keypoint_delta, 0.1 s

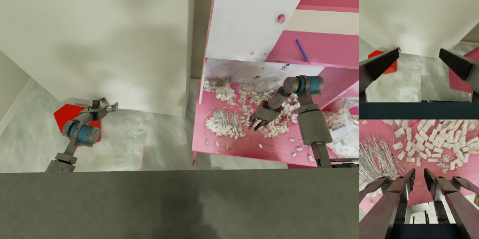R 377 837 380, 0 100 0, 93 0 -37, 22. L -401 782 502, -2 69 73, 100 0 3, 92. Base. Camera 886, -2 89 46, 100 2 0

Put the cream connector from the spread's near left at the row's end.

R500502501496500501504500498 L500500500495500499504500500 B500500500
